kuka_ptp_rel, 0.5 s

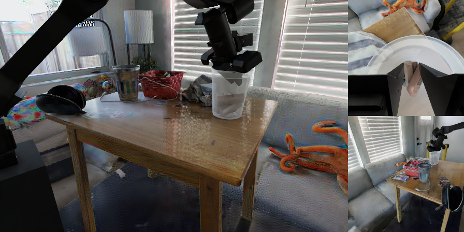R joints -15 138 127 -51 0 0, 561 -150 100, 46 -12 -88, -26 -97 0, 27. Camera 39 -481 229, 61 70 -37, 75 -66 -1

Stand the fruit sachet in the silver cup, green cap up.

PTP_REL {A1 0.11, A2 -4.89, A3 1.78, A4 -2.06, A5 -0.54, A6 -0.20}
GRIP(27.2)
